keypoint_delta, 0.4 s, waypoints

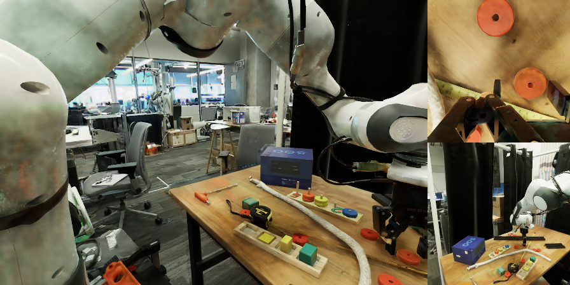R 402 333 395, -2 100 -1, 98 2 -18, 52. Camera 355, -1 21 98, 100 3 0

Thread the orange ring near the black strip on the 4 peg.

R505506498505502504505499504
